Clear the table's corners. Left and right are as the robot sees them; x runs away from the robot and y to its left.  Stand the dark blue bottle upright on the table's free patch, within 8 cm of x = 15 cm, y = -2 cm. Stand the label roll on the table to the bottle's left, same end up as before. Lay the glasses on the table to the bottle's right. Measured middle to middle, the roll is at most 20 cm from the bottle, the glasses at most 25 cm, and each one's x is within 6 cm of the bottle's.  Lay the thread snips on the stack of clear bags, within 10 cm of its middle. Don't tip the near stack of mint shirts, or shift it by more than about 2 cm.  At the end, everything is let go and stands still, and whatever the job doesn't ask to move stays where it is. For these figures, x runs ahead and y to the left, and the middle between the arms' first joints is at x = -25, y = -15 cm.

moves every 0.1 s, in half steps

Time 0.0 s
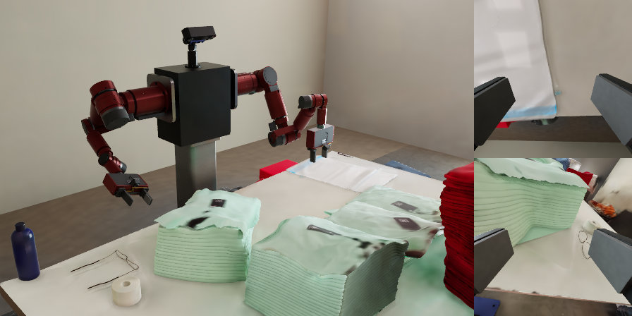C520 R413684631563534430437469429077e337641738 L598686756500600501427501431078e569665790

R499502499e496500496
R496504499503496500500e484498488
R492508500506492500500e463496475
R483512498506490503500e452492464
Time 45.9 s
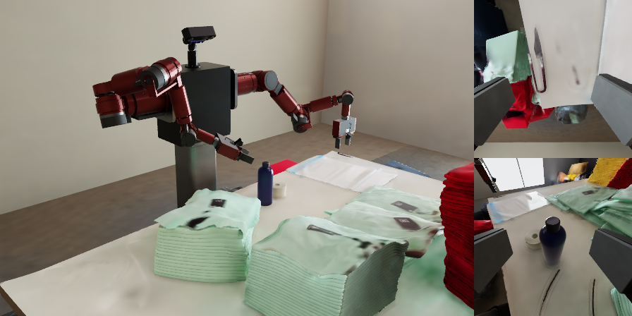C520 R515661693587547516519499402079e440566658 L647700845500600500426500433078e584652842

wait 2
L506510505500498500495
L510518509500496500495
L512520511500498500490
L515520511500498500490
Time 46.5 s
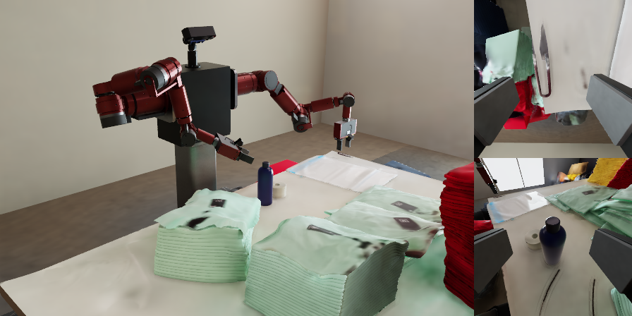C520 R515661693587547516519499402079e440566658 L649704847500600500428500431067e584651842

L513522512500496500490
L512522511499498501490
L508522510499498501490
L506522508500498500490
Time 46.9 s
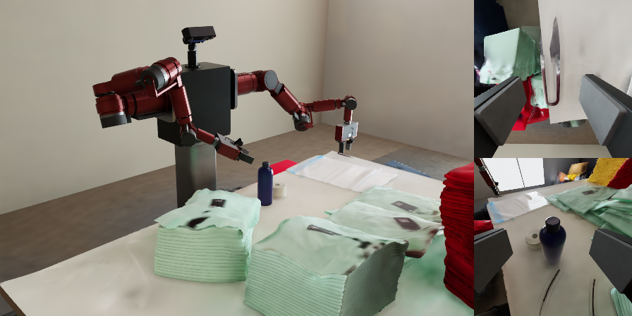C520 R515661693587547516519499402079e440566658 L651709849500600499429499430052e585649842

L500524506500500500490
L497526503500500500490
L497526500500500500492
L497522500
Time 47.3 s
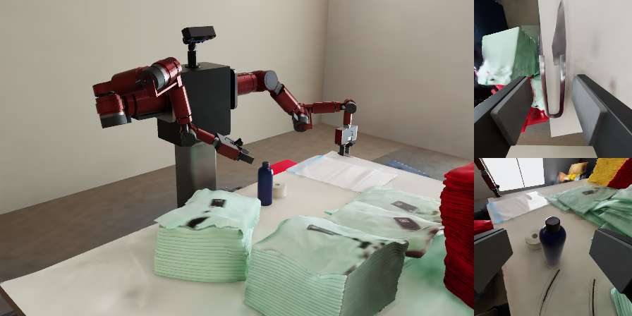C520 R515661693587547516519499402079e440566658 L652713850500600499429500430039e585650842

L499512501501500501490
L499504501501500501495
L500500500500500500490
L500500500500500500495
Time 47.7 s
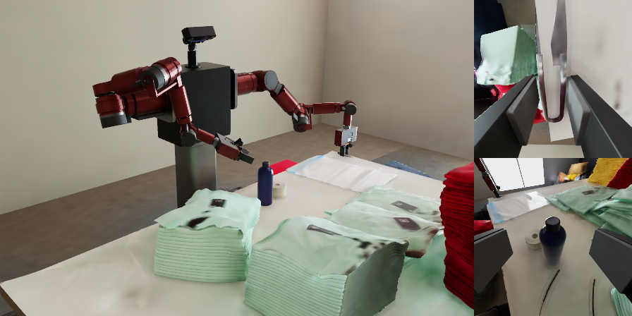C520 R515661693587547516519499402079e440566658 L651715850500600500429500430026e585650842

L500500500500500500490
L500500500500500500495
L500500500500500500490
L500500500500500500495
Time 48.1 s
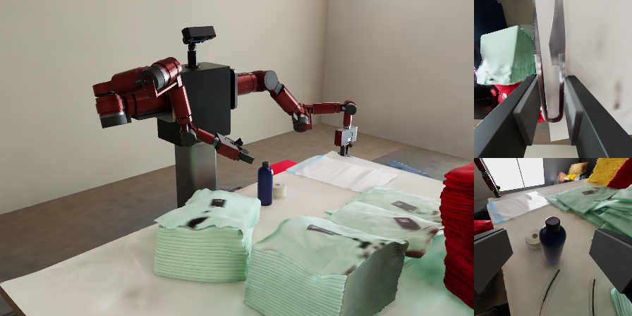C520 R515661693587547516519499402079e440566658 L651715850500600500429500430021e585650842

L500500500500500500490
L500500500500500500495
L500500500500500500495
L498462482500498500495
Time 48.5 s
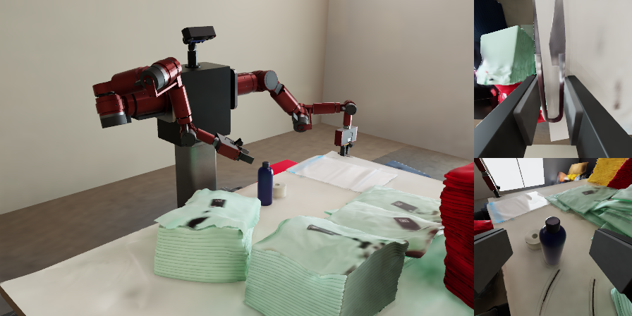C520 R515661693587547516519499402079e440566658 L651715850500600500429500430021e585650842

L496424466500496500505
L497420443499494499500
L495430422499492499500
L498464449
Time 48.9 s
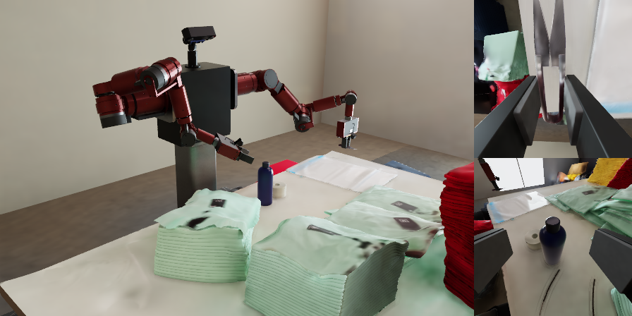C520 R515661693587547516519499402079e440566658 L650698838499600500433499426021e586650837

L502492486
hold
hold
L496506483501502499500e496508496
L484522437506504500500e488524484
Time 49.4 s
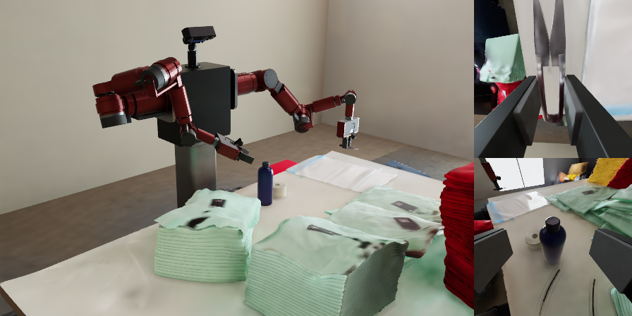C520 R515661693587547516519499402079e440566658 L650698836500600500432500426021e586651836

L465540384507506501500e479540467
L443550343503510500500e470550459
L425550329497512500500e464550456
L421540349493512502500e467542462
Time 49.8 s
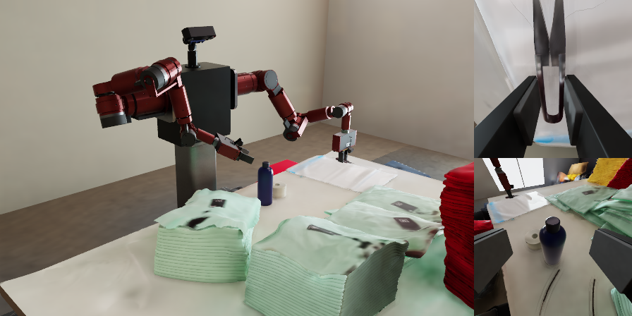C520 R515661693587547516519499402079e440566658 L637708802501600502428502430021e580661828

L440524402494508503500e478526474
L473510462e491510489
L494502492
hold
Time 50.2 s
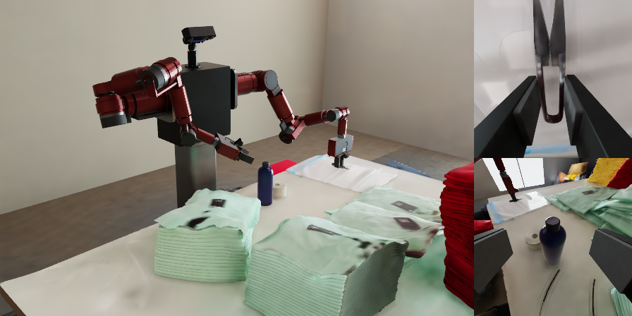C520 R515661693587547516519499402079e440566658 L632710794500600500426500432021e578663826

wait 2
L500508500
L501516499
L500510500499500499517
L497502500499502499517
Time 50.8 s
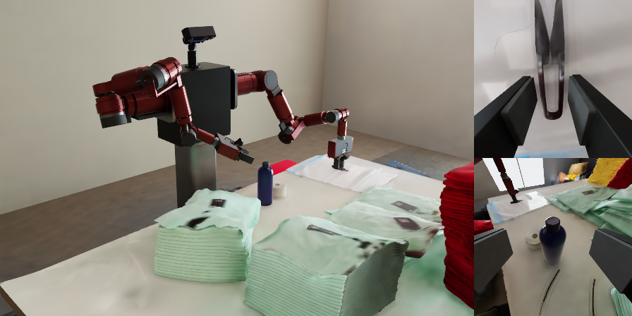C520 R515661693587547516519499402079e440566658 L632712794500600499426500432035e577664826

L499502501500502500506
L500500500
hold
hold
L500454500
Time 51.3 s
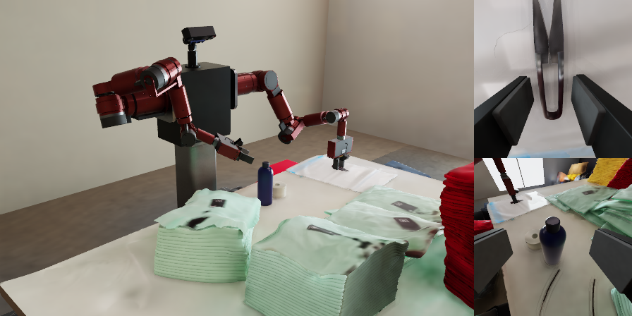C520 R515661693587547516519499402079e440566658 L632712794500600500426500433038e577664826

L500406500
L506388497500498497540
L506386497500498497540
L506434497499500499523
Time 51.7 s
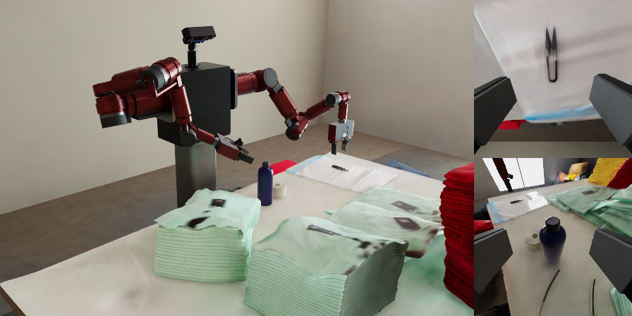C520 R515661693587547516519499402079e440566658 L631689794500600500426500432076e584657822

L506482497
hold
hold
hold
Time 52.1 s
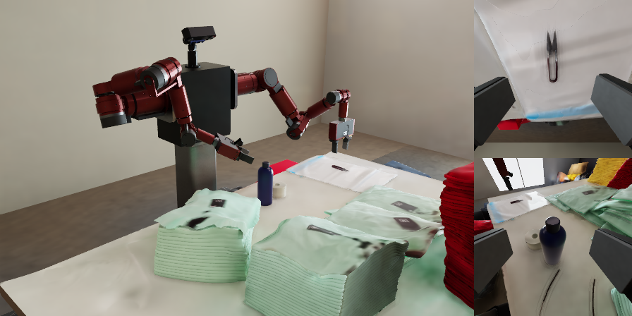C520 R515661693587547516519499402079e440566658 L631688793500600500426500432078e585657822

hold
hold
hold
hold
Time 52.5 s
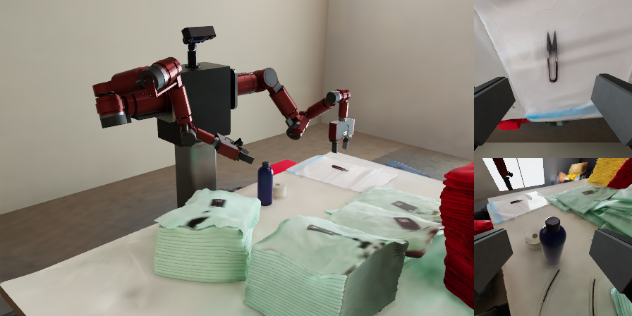C520 R515661693587547516519499402079e440566658 L631688793500600500426500432078e585657822

hold
hold
hold
hold
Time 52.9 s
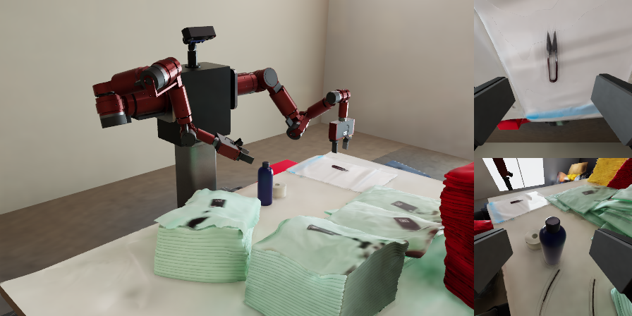C520 R515661693587547516519499402079e440566658 L631688793500600500426500432078e585657822

done
